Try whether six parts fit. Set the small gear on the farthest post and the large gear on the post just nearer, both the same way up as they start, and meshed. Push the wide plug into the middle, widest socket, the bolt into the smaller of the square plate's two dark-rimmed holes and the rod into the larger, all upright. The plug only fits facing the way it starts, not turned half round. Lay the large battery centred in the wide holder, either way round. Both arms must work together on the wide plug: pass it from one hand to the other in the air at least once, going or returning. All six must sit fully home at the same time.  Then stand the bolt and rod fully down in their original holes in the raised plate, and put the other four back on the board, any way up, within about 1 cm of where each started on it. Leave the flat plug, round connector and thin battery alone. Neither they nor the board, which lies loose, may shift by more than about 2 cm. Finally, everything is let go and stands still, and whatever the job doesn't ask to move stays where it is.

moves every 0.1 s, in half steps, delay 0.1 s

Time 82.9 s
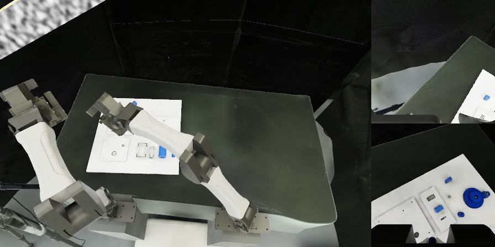C559 R437698360455579541554488583010 L384668351456568558579499561072

R502574466495496480490
R515576479495500484490
R513572491497502488490
R508558495499504492490
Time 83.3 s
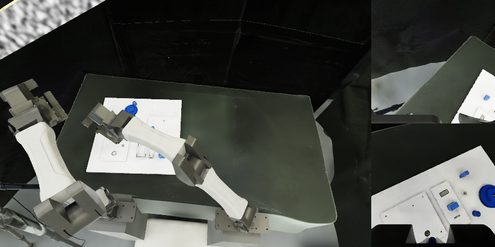C559 R435707354459583537549486586010 L384668351456568558579499561072

R502546498
R500540496
R501540492
R501532492
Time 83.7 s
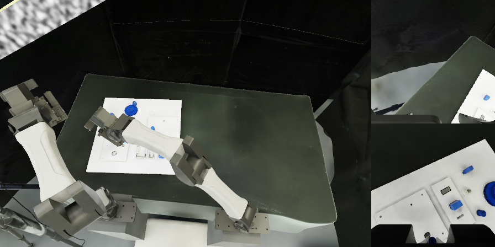C559 R435711355460583538550485586010 L384668351456568558579499561072

R503528492
R506522494
R508522493
R510522493
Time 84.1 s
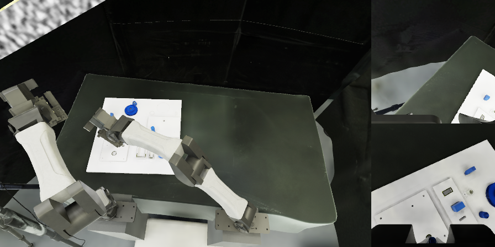C559 R434712354459583538549485586010 L384668351456568558579499562072

R510522493
R510520493
R506514494
R504508496
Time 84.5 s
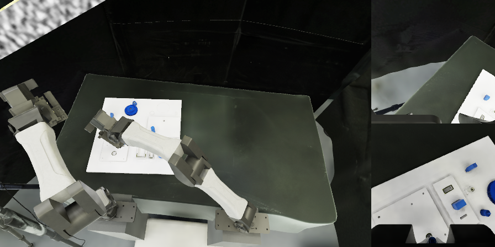C559 R435714354461584538550484585010 L384668351456568558579499562072

R502504498
hold
hold
hold
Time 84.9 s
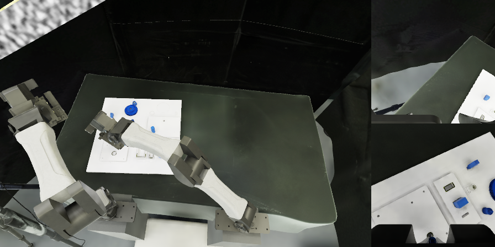C559 R436715353462584538550484585010 L384668351456568558579499561072

hold
hold
R498498498
R498500498
R498500496
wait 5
R498500500
R498504500
R498504500
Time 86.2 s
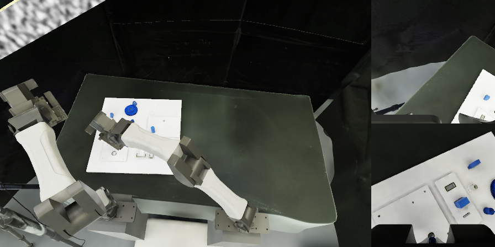C559 R435716353462584538550485585010 L384668351456568558579499561072

R498508500
R498506500
R498508500
R498510500
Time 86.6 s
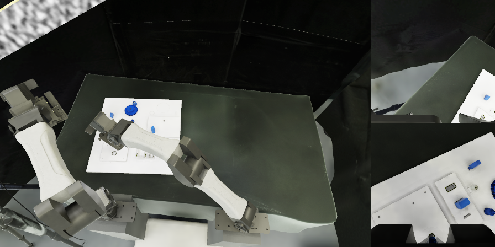C559 R435716353462584538550485585010 L384668351456568558579499561072

R498512500
R498510500
R498510500
R500510500
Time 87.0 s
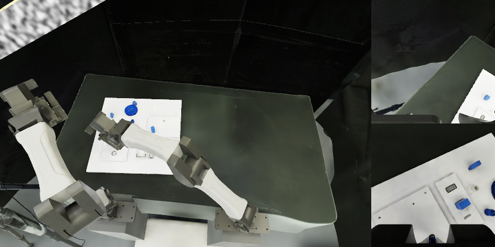C559 R435716353461584538550485585010 L384668351456568558579499561072

R500508502
R500508500
R500508500
R500508500
R502506500
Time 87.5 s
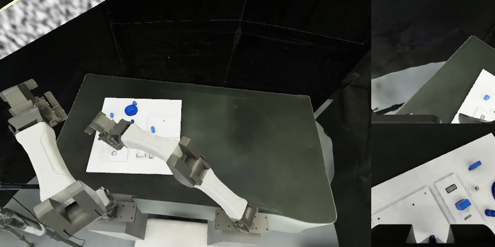C559 R434716353461584539551484585010 L384668351456568558579499561072

R502506498
hold
hold
hold
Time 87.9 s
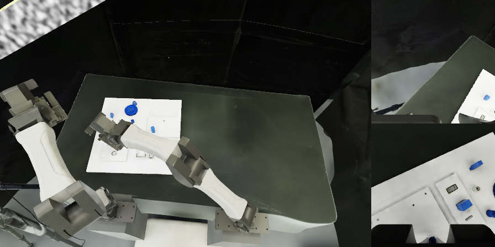C559 R434717353461584539551484585010 L384668351456568558579499561072

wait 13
R504500500500500502491
hold
R504500500500500506491
R504500500501500508491
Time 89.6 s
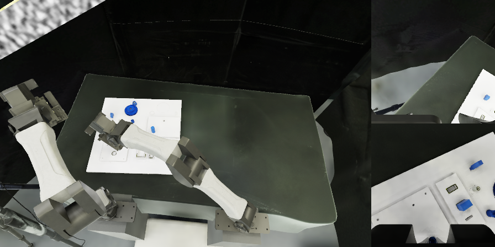C559 R434717353461584539551484585010 L384668351456568558579499561072

R504500500501500510491
R504498498499500512491
R504498498497500516491
R504498500497498518491
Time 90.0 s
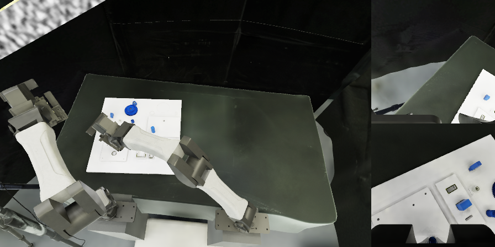C559 R434717353458581540551485585010 L384668351456568558579499561072

R504498500495500518491
R504498500495500516491
R504498500497500516491
R504496500497500516491
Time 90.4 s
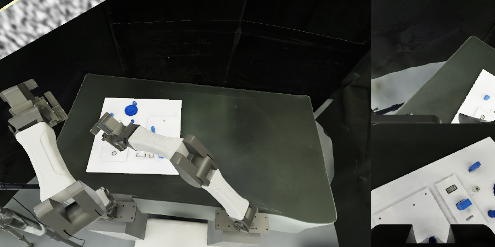C559 R435718353451578539551490585010 L384668351456568558579499561072

R502494500497500516491
R502492500497502516491
R502490500499502514491
R502490500499502514491
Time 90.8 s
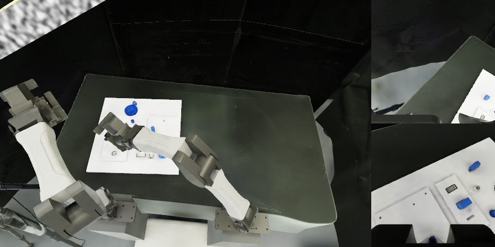C559 R435718353447576538552494585010 L384668351456568558579499561072

R502490500499500512491
R500490500499500512491
R500490500499500510491
R500492500499502510491
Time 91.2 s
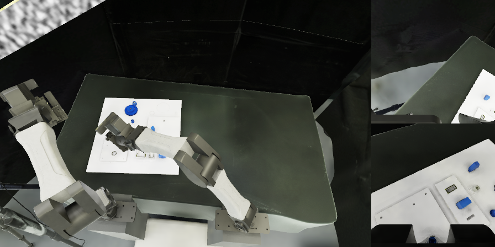C559 R436718353444574538552496585010 L384668351456568558579499561072

R500494500499502508491
R500496502499502508491
hold
hold
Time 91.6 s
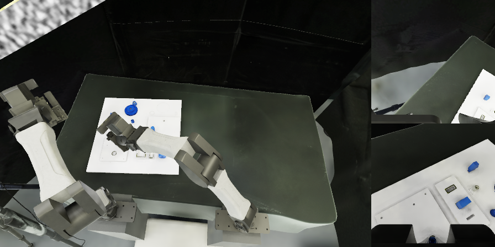C559 R436718353442573538552498585010 L384668351456568558579499561072

hold
hold
hold
hold
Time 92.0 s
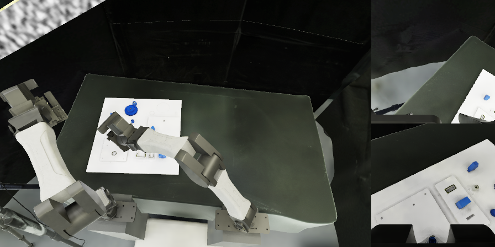C559 R436718353442572537553499585010 L384668351456568558579499561072

hold
hold
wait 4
R498498500502500500515
R498498500502500500515
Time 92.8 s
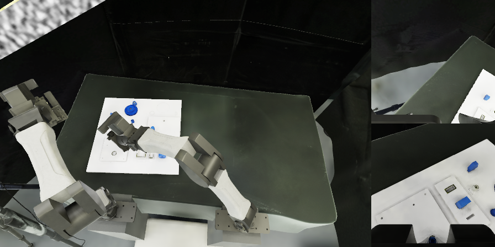C559 R436718353441572537553499585010 L384668351456568558579499561072

R498498500502500500514
R496492502
R494490504
R494490504
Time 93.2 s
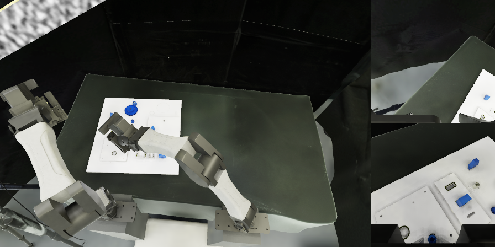C559 R436719353442573537553499585025 L384668351456568558579499561072

R494490504
R494478506
R496464506
R496434504
R494402504
R517386515502504506500
R540384523505508508500
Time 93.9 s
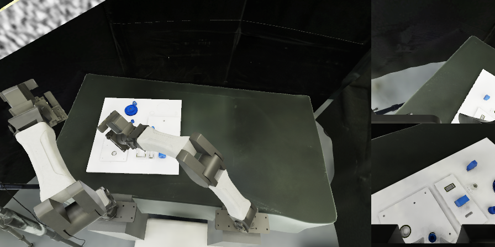C559 R436714353443574536553499585025 L384668351456568558579499561072

R572420531505514508500
R593464540504518506500
R605508539502520502500
R599524541502520502500
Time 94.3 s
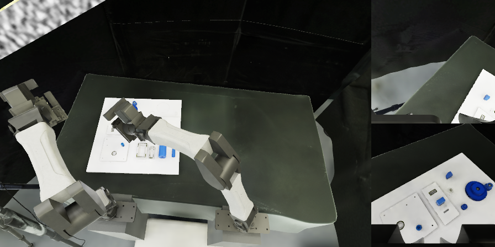C559 R447701357443570543559499581025 L384668351456568558579499561072

R589514542504520506504
R579496547509518511500
R563478546513516515505
R549474543515514515500
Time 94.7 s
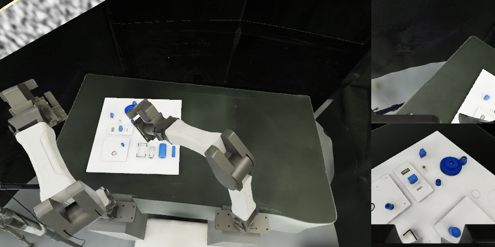C559 R465708362450572547567499574028 L384668351456568558579499561072

R528476532513508513500
R516482523511504509500
R505484516509502507500
R501486510506500506500
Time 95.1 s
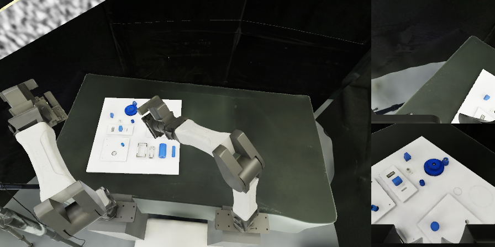C559 R471707366450569552572499570029 L384668351456568558579499561072

R499486508506500504500
R500486506504500504500
R500486506504500504500
R500486506504500504500
R500488506
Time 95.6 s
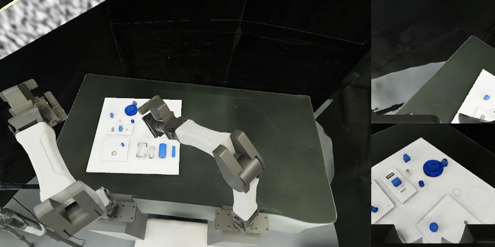C559 R471706367449568553572499570029 L384668351456568558579499561072

R500492504
hold
hold
R500504498
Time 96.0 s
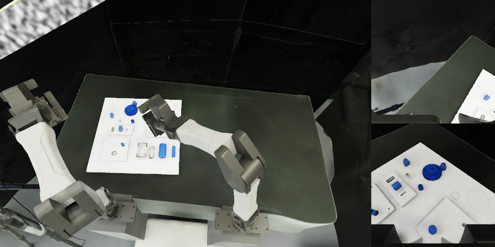C559 R471705368448566555572499569029 L384668351456568558579499561072

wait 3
R494508504
R491514511
R485522517
R480532523
R480540523
R480542523
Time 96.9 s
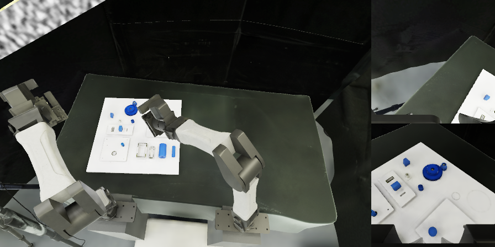C559 R470707368448566554572499570029 L384668351456568558579499561072

R483534519
R485528517
R487522517
R489522513
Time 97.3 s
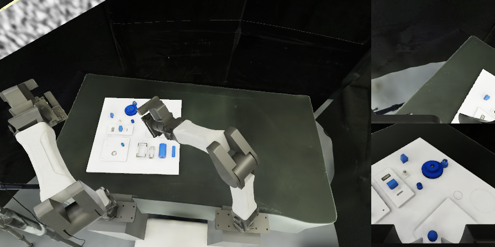C559 R469711370448566554572499570029 L384668351456568558579499561072

R493524511
R495524508
R496526506
R496526504
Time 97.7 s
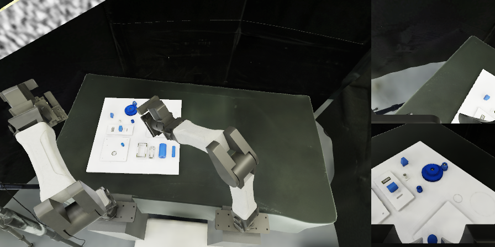C559 R468710371447565555572499570029 L384668351456568558579499561072

R496526504
R498522504
R498508504
R496494504
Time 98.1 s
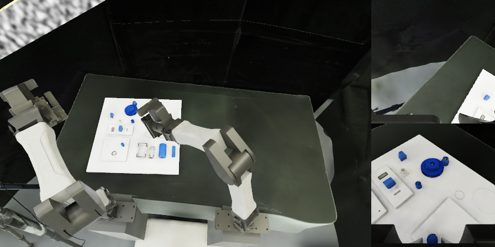C559 R468715370449567554572499570029 L384668351456568558579499561072

R494488504
R496490504
R498494502
hold
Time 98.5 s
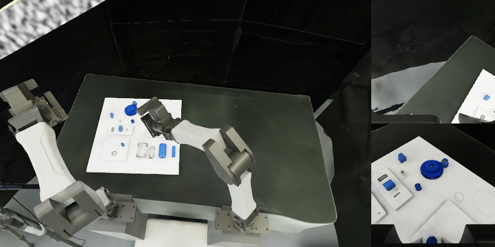C559 R467714371448566554572499570029 L384668351456568558579499561072

hold
hold
R500500498500500500471
R502500498500500500471
R502500498500500500484
